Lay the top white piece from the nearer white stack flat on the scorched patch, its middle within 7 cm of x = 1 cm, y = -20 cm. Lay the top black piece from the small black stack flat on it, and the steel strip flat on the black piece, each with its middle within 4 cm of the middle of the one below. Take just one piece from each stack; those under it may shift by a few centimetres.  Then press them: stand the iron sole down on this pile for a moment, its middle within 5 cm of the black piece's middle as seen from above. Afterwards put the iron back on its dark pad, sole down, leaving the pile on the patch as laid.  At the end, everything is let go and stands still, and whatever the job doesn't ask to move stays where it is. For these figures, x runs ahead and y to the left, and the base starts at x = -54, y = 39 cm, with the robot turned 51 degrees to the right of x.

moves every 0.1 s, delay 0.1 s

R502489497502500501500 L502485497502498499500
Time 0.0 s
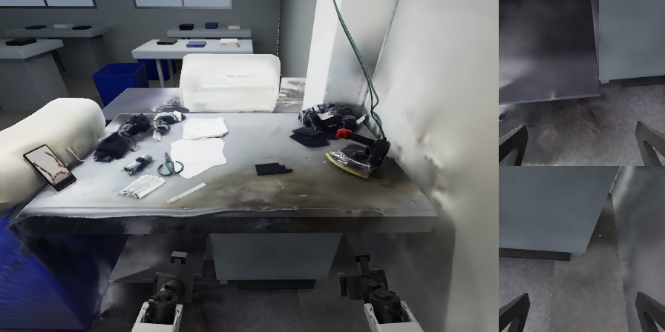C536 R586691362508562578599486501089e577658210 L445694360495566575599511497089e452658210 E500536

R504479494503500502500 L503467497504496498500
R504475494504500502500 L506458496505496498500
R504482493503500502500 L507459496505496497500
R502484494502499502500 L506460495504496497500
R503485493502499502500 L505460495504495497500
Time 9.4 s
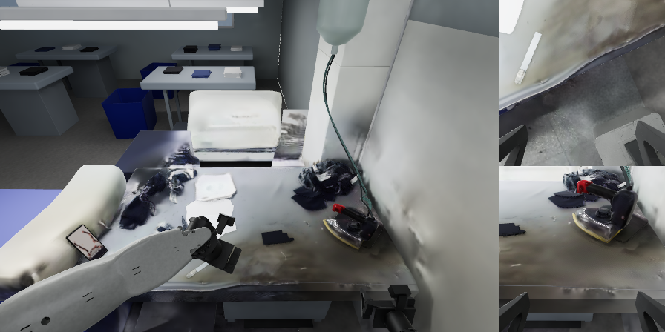C536 R600687347500532595600499500089e582655188 L482664356514593533592501460089e393609266 E500536

B518509500
B518509500
B518509500
B518509500
B518509500
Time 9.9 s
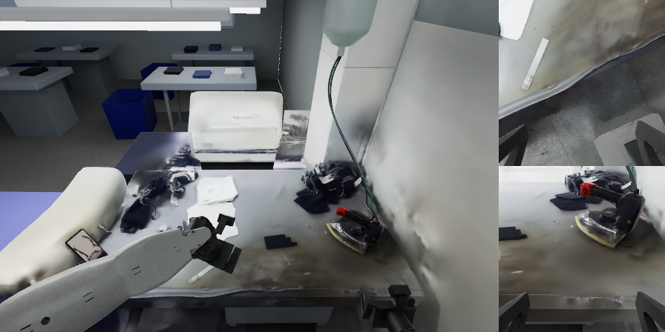C536 R593684346501532595600499500089e574652188 L475661356514593533591501459089e386606267 E500536

B518509500
B518508500
B518508500
B518509500
B518509500
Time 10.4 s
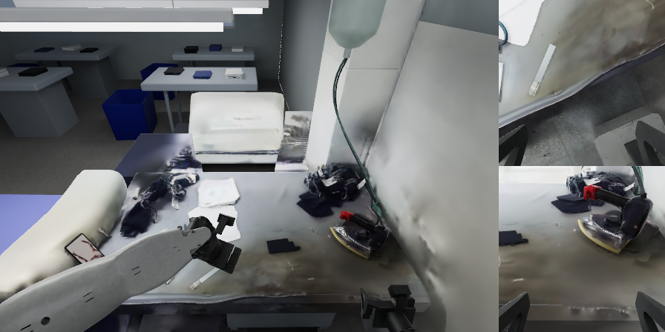C536 R595685347500532595600499501089e579653188 L477662355514593534592501461089e389607265 E500536

B518509500
B519509500
B518509500
B518509500
B518509500
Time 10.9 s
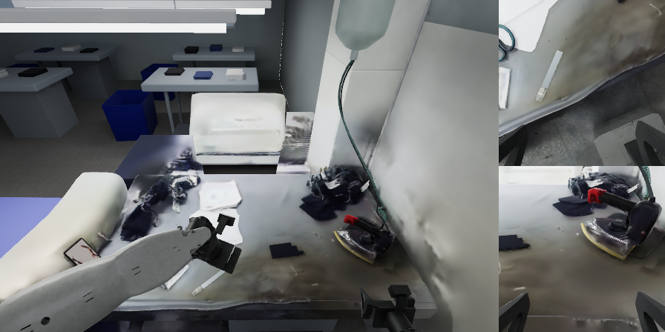C536 R598687346500532595600499500089e580655187 L480664355514593533592501460089e391608266 E500536

B518509500
B518509500
B518509500
B518509500
B518509500
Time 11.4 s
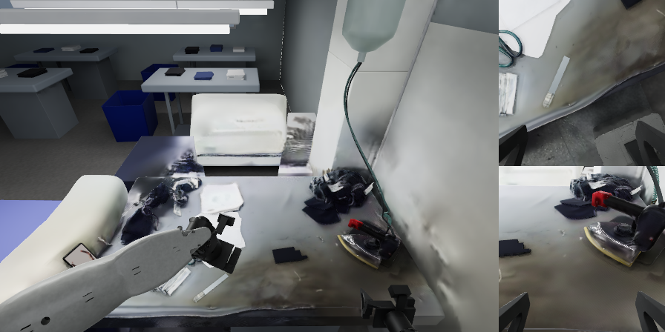C536 R596688346501532595600499499089e578655188 L478664356514593533591501459089e389609267 E500536

B518509500
B518509500
B518509500
L501502500 B518509500
B519509500
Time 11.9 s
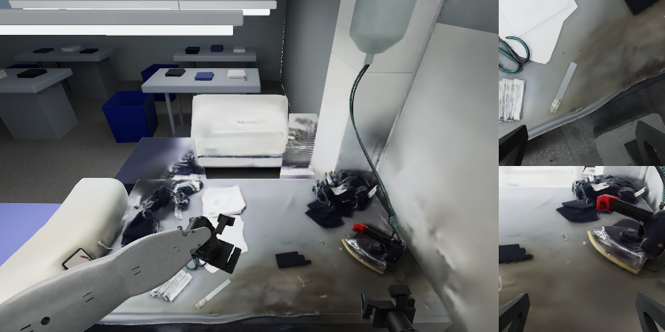C536 R597686347500532595600499500089e580654188 L479663356514593534592501460089e391608265 E500536

B519509500
B518509500
B518509500
B518509500
B518509500
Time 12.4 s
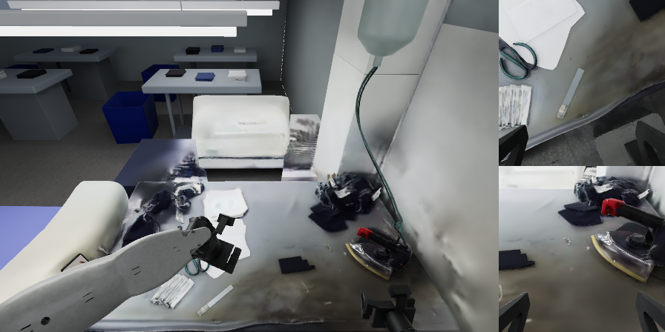C536 R599687347501532595600499500089e581655189 L481664357514593533591501460089e392608267 E500536

B518509500
B518509500
B518509500
B518509500
B518509500
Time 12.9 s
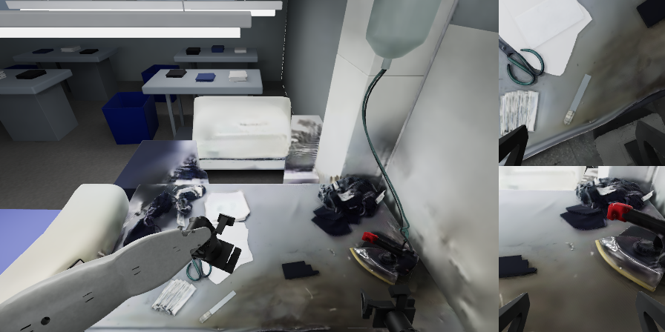C536 R598684345501532595600499499089e579652186 L480661355514593533591501459089e391606266 E500536

B518509500
B518509500
B518509500
B518509500
B518509500
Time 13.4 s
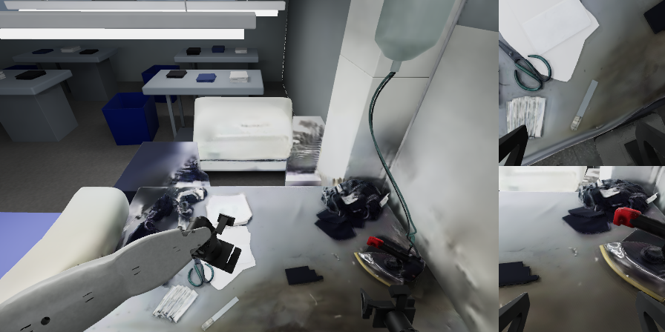C536 R597687347501532595600499499089e578655189 L479664357514593533591501459089e389608268 E500536

B518508500
B518508500
B518509500
B518509500
B518509500
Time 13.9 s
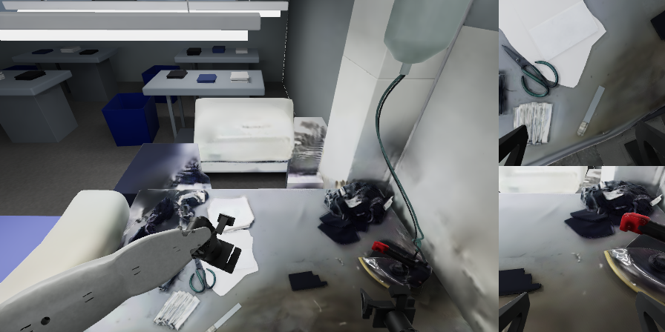C535 R597684350501532595600499499089e578652192 L479661361514593533591501459089e390606272 E500536

B518509500
B518509500
B518509500
B518509500
B518509500
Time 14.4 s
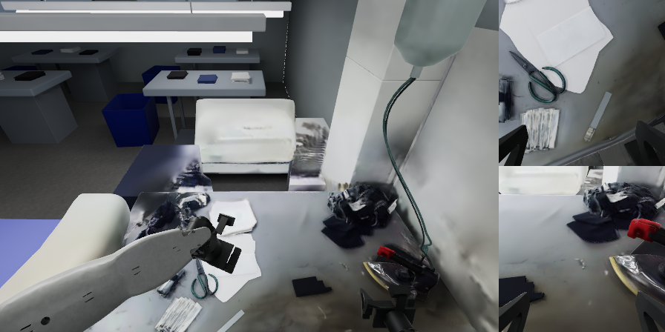C536 R596686349500532595600499500089e578653190 L478662359514593533592501460089e389607269 E500536

B518509500
B518509500
B518509500
B518509500
B518509500
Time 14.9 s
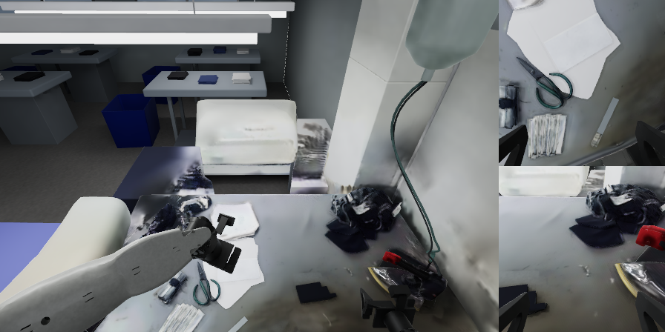C536 R594687347500532595600499500089e577655188 L476664356514593534592501460089e388608265 E500536

B518509500
B518509500
B518509500
B518509500
B518509500
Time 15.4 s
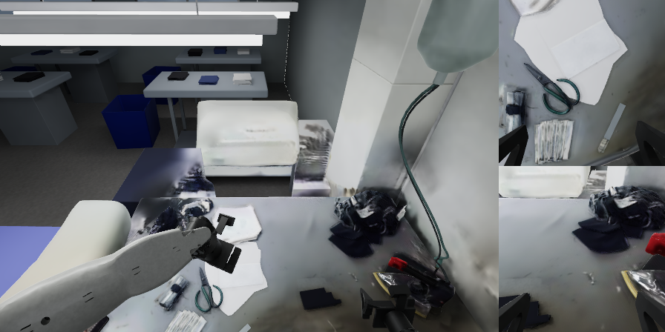C536 R595686347501532595600499499089e576654189 L477663358514593533591501459089e388608269 E500536

B518509500
B519509500
B519509500
B518509500
B518509500
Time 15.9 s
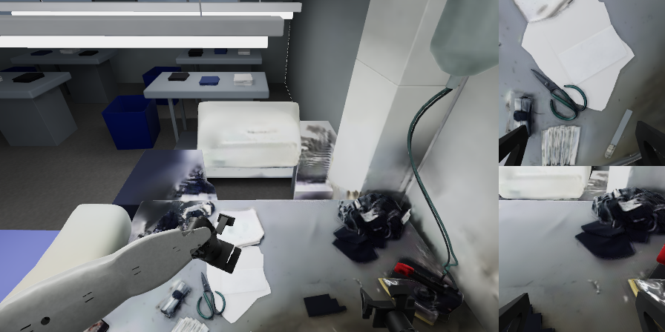C536 R596688347501532595600499500089e578655189 L478664357514593533592501460089e390609267 E500536

B513506501
B509504500
B505502500
hold
hold
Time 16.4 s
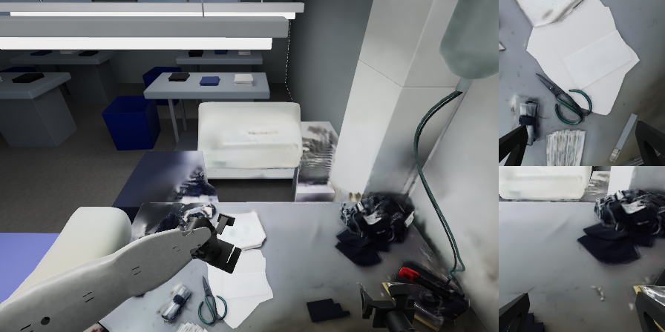C536 R597688349500532595600499500089e580656190 L479665358514593534592501460089e391609268 E499538

hold
E458624
E458624
E479581
E499519
hold
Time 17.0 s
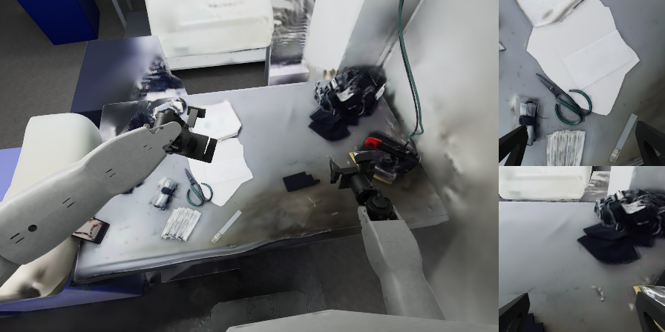C561 R581679357487532594599499515089e587647197 L463656349509593535596501474089e389601247 E492561

hold
R502498501496498499460 L508511505500496499460
R504495501491497498460 L516522509499493499460
R506490503489497496469 L523530512498491499470e520509522
R508488504489497495489 L532532509497492497491e521506525
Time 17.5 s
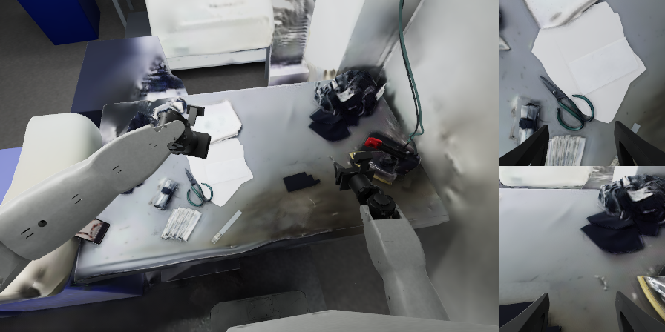C561 R581681355485542590599500517050e589647198 L464661352506593536598501482049e391603250 E492561

R506488506490497496500 L527526511498492498500
R506488505490497496500 L521518520501491499500
R506489505489497496500 L522522518500491499500e523505523
R506489505489497496500 L525528512498491499500e522502524
R506488506490496496500 L524526512498491499500
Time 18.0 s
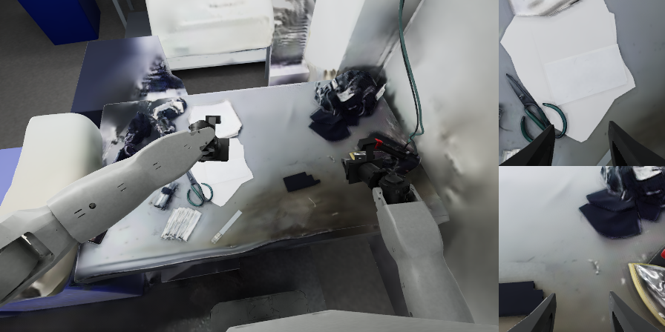C561 R584677356484559579598497521044e596647204 L475674357504594534600497496044e401607258 E492561

R505487506489496497500 L524521519500491499500
R506489505489497496500 L524525514499491499500
R507487506489497496500 L525528511498491498500e530507519
R505488506489496496500 L526528508498492498500e527504518
R509490503487496495500e621437550 L519524509499494500500
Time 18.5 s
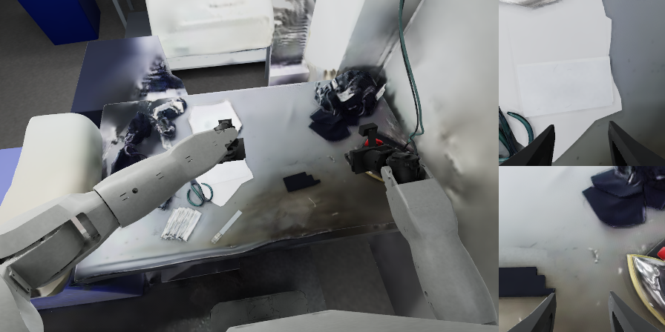C561 R585672358483573566596499527044e609644215 L486689362499595531599496514044e416611267 E492561

R514492501487497494500e613435549 L513511509500496499500
R518492500483496492500e616420561 L511508507500496499500
R518490500480496492500e615408572 L510511505499496499500e511497511
R522489499478496491500e613396579 L508512505499496500500e510495513
R526491498479497490500e600400573 L505506505
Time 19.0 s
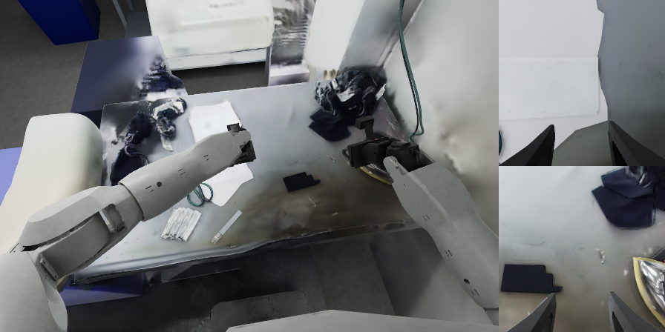C561 R582669360480578559595500532044e630633225 L492697365498596529597496522044e424612272 E492561

R531491497478497489500e593394576 L503499507
R535490496477498488500e585390577 L503497504
R539489497476498488500e576388577 L502499502
R543487498478499488500e567390572 Le497493506
R547485499478500487500e557393568 Le497492507
